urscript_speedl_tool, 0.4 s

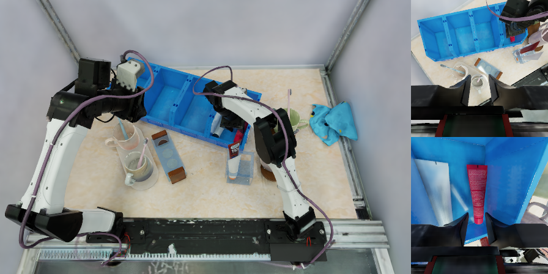R 105 915 549, 42 88 23, 88 -33 -34, 44. L -219 644 462, 38 69 62, 85 -1 -52, 45. Camera 964, -2 87 49, 100 3 0

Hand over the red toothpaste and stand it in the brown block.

speedl(in_tool([-0.012, -0.013, 0.030, 0.01, 0.00, -0.01]), a=5) # right
rq_move(123) # right
speedl(in_tool([0.000, 0.000, 0.000, 0.00, 0.00, 0.00]), a=5) # left
rq_move(117) # left
